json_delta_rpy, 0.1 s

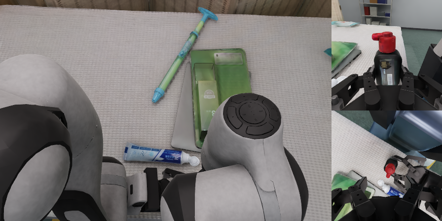R 264 -64 187, 0 0 -100, -56 83 0, 74. L 248 -42 54, 14 -93 -34, -99 -16 4, 45. Camera 103 26 840, 44 4 -90, 9 -100 0

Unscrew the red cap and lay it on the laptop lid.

{"right": {"position": {"x": -0.6, "y": 1.0, "z": -8.5}}, "left": {"position": {"x": -0.3, "y": -0.1, "z": -1.6}, "rotation": {"roll": -0.5, "pitch": -0.1, "yaw": -0.2}, "grip": 0.06}}
